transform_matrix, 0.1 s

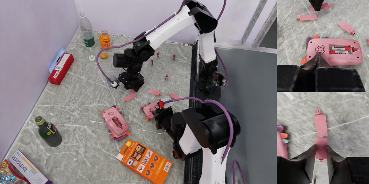R 343 -126 50, 19 24 -95, 75 -66 -2, 23. L 231 -23 39, 65 -73 -21, -75 -66 1, 0. Camera 216 461 850, 10 -58 -81, -98 -19 1
right matrix: 0.635 0.749 0.187 0.343 0.711 -0.662 0.236 -0.126 0.300 -0.017 -0.954 0.050; gripper: 0.023
left matrix: 0.143 -0.750 0.646 0.231 -0.153 -0.661 -0.734 -0.023 0.978 0.006 -0.210 0.039; gripper: 0.000

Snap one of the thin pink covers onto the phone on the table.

right matrix: 0.708 0.649 0.278 0.285 0.601 -0.760 0.247 -0.093 0.371 -0.007 -0.928 0.072; gripper: 0.019
left matrix: 0.155 -0.753 0.639 0.230 -0.177 -0.658 -0.732 -0.021 0.972 0.001 -0.235 0.035
